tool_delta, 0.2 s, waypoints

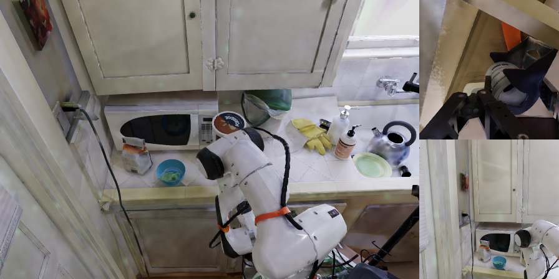R 240 1365 606, 31 95 -5, -42 18 89, 58. Camera 1077, 0 73 68, 100 0 0

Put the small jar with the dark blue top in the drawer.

R499499498500500500460
